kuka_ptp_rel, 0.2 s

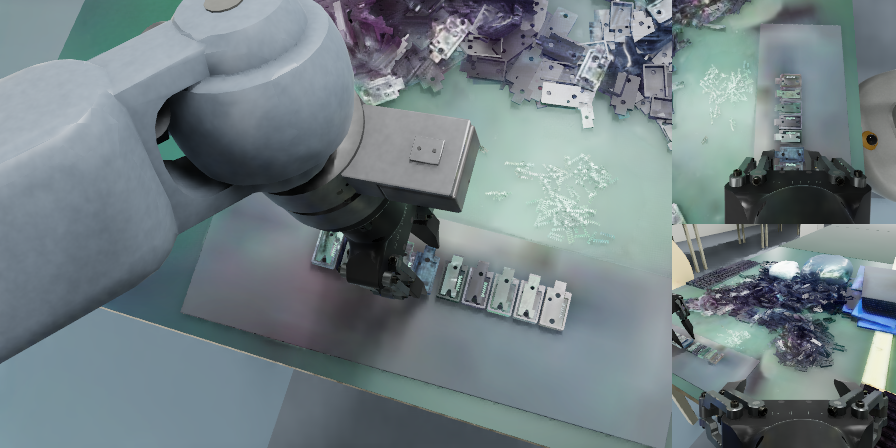R joints -117 72 70 134 25 -29 -30, 300 -345 162, 79 19 -58, 23 -97 0, 103. L joints -4 -67 54 -77 -6 34 64, 469 -32 21, -7 -30 -95, -97 25 0, 37. Camera 309 -17 697, 27 8 -96, 3 -100 -7

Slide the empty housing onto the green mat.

L: PTP_REL {A1 0.27, A2 0.46, A3 0.00, A4 -0.89, A5 0.03, A6 0.37, A7 -0.23}
L: GRIP(31.9)
